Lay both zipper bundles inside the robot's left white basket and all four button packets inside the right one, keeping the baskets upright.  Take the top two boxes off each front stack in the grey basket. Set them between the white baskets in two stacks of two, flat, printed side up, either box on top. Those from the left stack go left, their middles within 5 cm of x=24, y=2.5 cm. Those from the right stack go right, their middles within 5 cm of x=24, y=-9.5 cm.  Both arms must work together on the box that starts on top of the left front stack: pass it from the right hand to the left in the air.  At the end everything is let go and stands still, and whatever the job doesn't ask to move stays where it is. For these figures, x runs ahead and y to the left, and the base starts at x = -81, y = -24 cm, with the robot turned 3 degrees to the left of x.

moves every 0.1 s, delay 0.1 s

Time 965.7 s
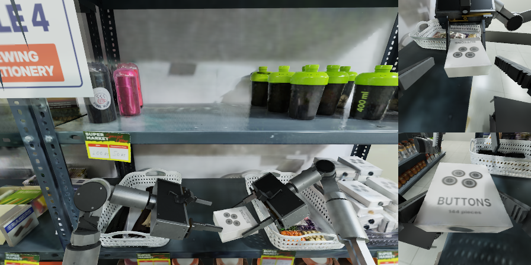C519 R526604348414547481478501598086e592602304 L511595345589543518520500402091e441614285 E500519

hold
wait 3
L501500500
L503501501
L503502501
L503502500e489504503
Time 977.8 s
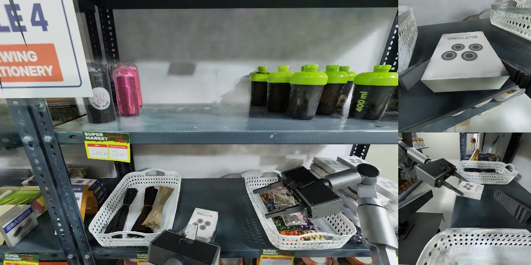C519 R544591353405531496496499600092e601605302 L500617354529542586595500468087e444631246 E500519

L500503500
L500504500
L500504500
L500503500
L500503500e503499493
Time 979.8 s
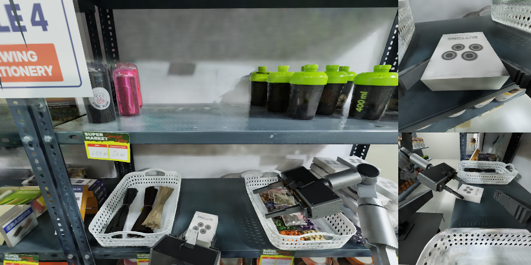C519 R544591353405531496496499600092e601605302 L500622354529541586595500468091e443632243 E500519

hold
hold
hold
L499479496502500499500
L497459492505500498500
L499455506508500497500
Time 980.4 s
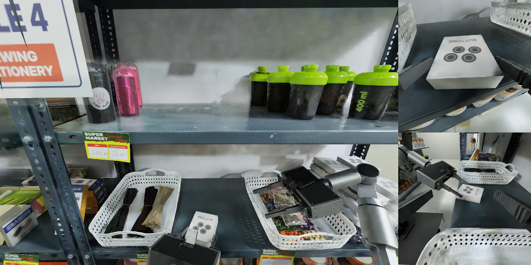C519 R544591353405531496496499600092e601605302 L500617353529540587595500468093e444631244 E500519

L500458521510500497500
L487462522509497497500
L473468518507494498500
L478480511504496499500
L486490505502498500500
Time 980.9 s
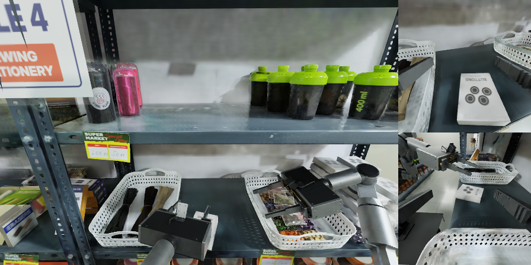C519 R544591353405531496496499600092e601605302 L493597361526525593596500473093e445629250 E500519

L488493504501498500500
L488493503501498500500
L489493503501497500500
L489493503e496500508
L488493503501498500500e494501509
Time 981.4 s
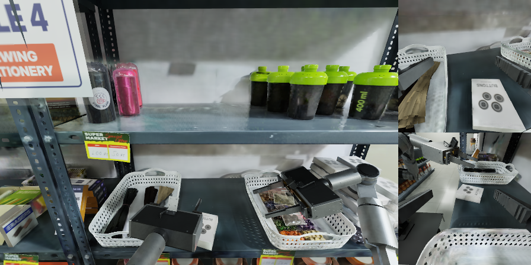C519 R544591353405531496496499600092e601605302 L487593363522523595597501477093e445629251 E500519

L488493504501498500500
L488493504501498500500
L488492503501497500500
L489493503501497500500
L489493503502498499500
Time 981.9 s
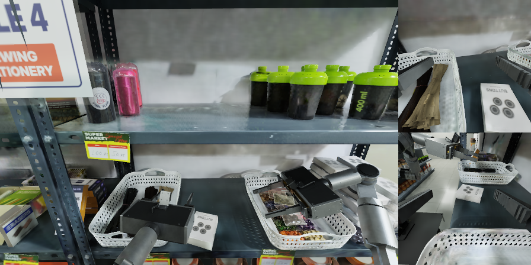C519 R544591353405531496496499600092e601605302 L480590365518522596598501481093e444629255 E500519

L488493503501498499500
L488493503501498500500e495500509
L488493503501498500500e494500509
L488493504501498500500
L488492504501498500500
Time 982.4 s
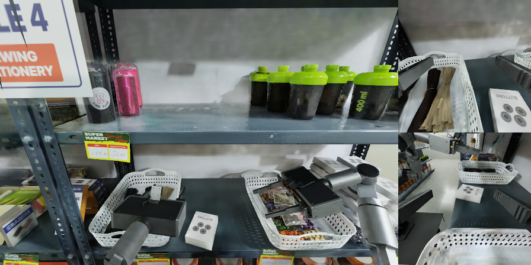C519 R544591353405531496496499600092e601605302 L474586367514519597599500486093e442629258 E500519

L488493503501498500500
L489493503501498500500
L489493503501498500500
L490494503501498500500
L493496502
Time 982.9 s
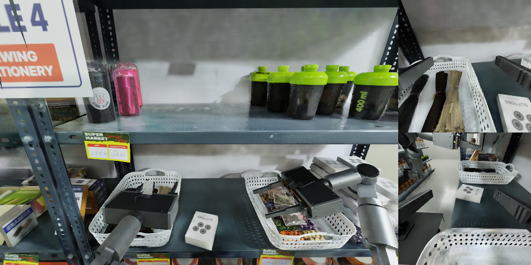C519 R544591353405531496496499600092e601605302 L468582368511518598599500489093e442629260 E500519

L493496501501498500500
L492495502e494500506
L493495502501499500500e494500508
L494496502
L494497502500499500500
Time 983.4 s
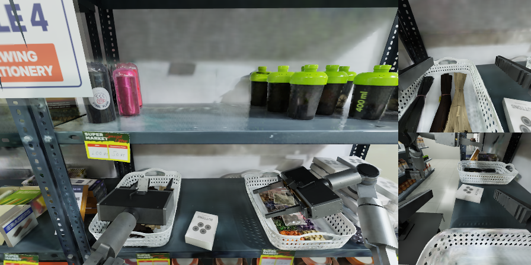C519 R544591353405531496496499600092e601605302 L464580369508516598600501492093e441628262 E500519

L495496501501498500500
L495496501
L495498501
L496498501
L497498501500499499500
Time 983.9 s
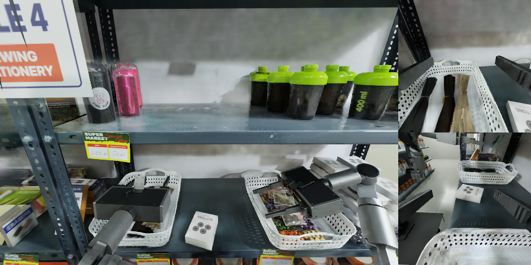C519 R544591353405531496496499600092e601605302 L461579370506515599600501494093e440628263 E500519

L497498501
L497498501e495500505
L496497501e495500505
L496497501501499501500
L497498501
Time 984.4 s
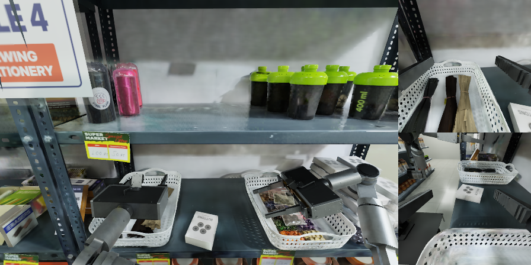C519 R544591353405531496496499600092e601605302 L459578370505515599600500495093e439628265 E500519

L497498501
L497498501
L497498501500499499500
L497498501
L498499500
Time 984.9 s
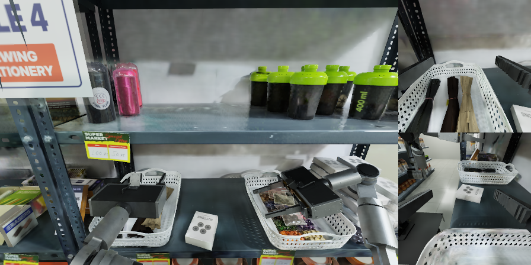C519 R544591353405531496496499600092e601605301 L458577371504514599600500496093e439628265 E500519

hold
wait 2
R506499503500503500500e503502498
R522497508499510500500e510507493
R542495512499519499500e519512487
R559493513499526499500e526515481
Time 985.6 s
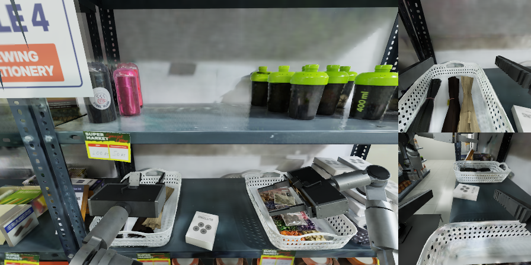C519 R550589355405531506506500600092e604607299 L457577371504514599600500496093e439628265 E500519

R570492510499530499500e530515477
R573491505500531498500e530514475
R566489499501528498500e527510477
R552490496501522498500e522507481
R532494496500513499500e514503488
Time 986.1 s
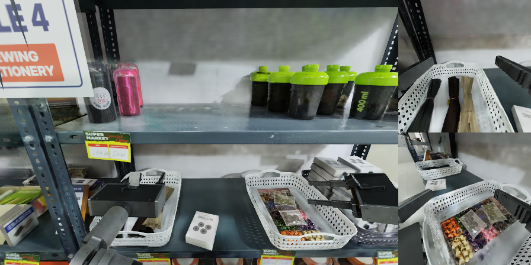C519 R585584358422533553556500583092e618614288 L457577371504514599600500496093e439628265 E500519

R512498498500505500500e505501495
hold
hold
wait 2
R505500502500502499500e501499501
R518501507498508498500e501497503
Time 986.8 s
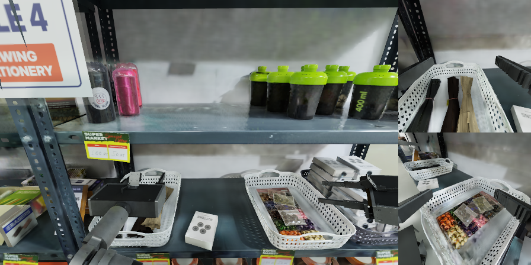C519 R592583357427534560563500577092e621615286 L457577371504514599600500496093e439628265 E500519

R534503512496515497500e501495505
R549503514495521496500e502493506
R560502511493526498500e502492507
R565502506493528500500e502491507
R565502500493527501500e502492506
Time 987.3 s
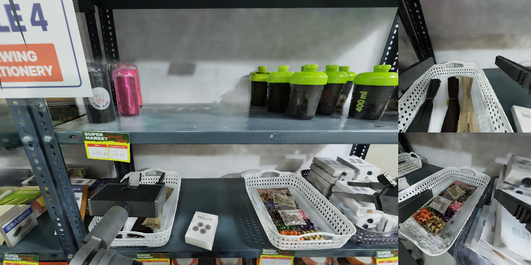C519 R616585363455543578587503549092e622612288 L457577371504514599600500496093e439628265 E500519

R558502495494524503500e503492506
R545501493496520504500e501494504
R526501494497512502500e501496503
R509500497499504501500e501498501
hold
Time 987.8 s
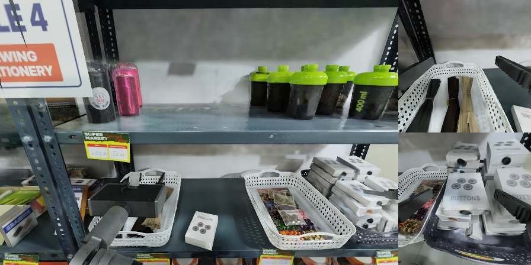C519 R639586361481549585598510516092e623609290 L457577371504514599600500496093e439628265 E500519

hold
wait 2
R500501502
R499502503
R499502503
R500501502499499501500
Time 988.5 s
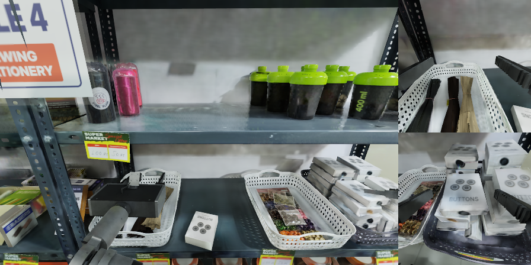C519 R640586361482549585598510515092e623609290 L457577371504514599600500496093e439628265 E500519

R500501502
R499502503
R499502503
R499501502
R499501502500500501500
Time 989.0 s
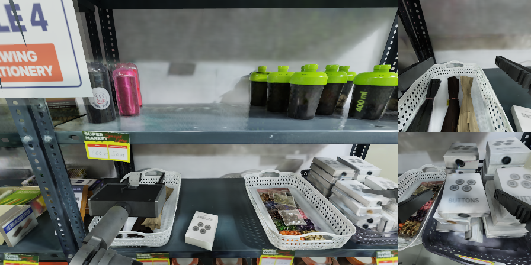C519 R639587363481549585598512515092e622609291 L457577371504514599600500496093e439628265 E500519

R499502503
R499502503
R500501502
R500502502
R500503502
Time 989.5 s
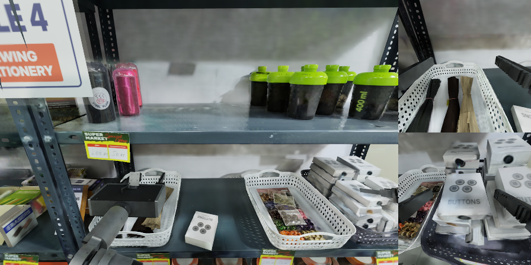C519 R639588364480549585598512515092e622609291 L457577371504514599600500496092e439628265 E500519

R500503501
R500503501
R500503502
R498503502
R497502501
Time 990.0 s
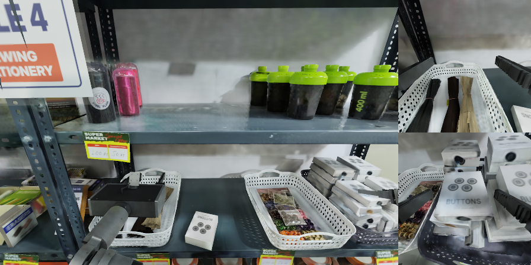C519 R639589365480549585598512516092e621611290 L457577371504514599600500496092e439628265 E500519

R497502501
R497503501
R497503501
R498501500
R499501501
